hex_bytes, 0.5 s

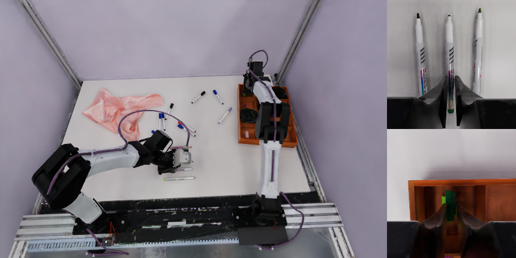R 288 827 769, 8 72 69, 99 -1 -11, 14. L -88 843 328, 60 80 3, 5 0 -100, 10. Camera 864, 0 84 54, 100 0 0

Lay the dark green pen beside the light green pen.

7FF7FC7F98017F87FBB2C8137F280280C81181AB1D
